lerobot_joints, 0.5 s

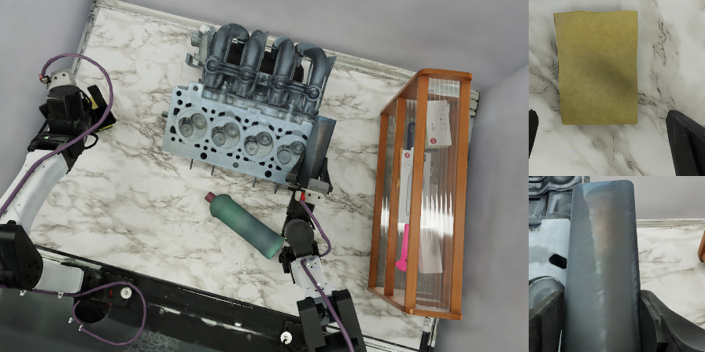R joints 29 106 35 78 30 -4, 438 -163 165, 99 -3 11, -3 -100 1, 50. L joints 10 101 65 -14 -18 -21, 418 425 88, 54 42 -73, 60 -80 -1, 87. Camera 249 -94 1072, 13 4 -99, 25 -97 0
{"right_j1.pos": 28.9, "right_j2.pos": 105.9, "right_j3.pos": 34.9, "right_j4.pos": 78.1, "right_j5.pos": 29.8, "right_j6.pos": -3.9, "right_grip.pos": 57, "left_j1.pos": 9.8, "left_j2.pos": 101.3, "left_j3.pos": 65.1, "left_j4.pos": -13.8, "left_j5.pos": -18.3, "left_j6.pos": -20.8, "left_grip.pos": 100}

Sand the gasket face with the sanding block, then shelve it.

{"right_j1.pos": 30.0, "right_j2.pos": 112.4, "right_j3.pos": 37.7, "right_j4.pos": 83.8, "right_j5.pos": 29.8, "right_j6.pos": -3.8, "right_grip.pos": 34, "left_j1.pos": 9.8, "left_j2.pos": 101.3, "left_j3.pos": 65.1, "left_j4.pos": -13.8, "left_j5.pos": -18.3, "left_j6.pos": -20.8, "left_grip.pos": 100}
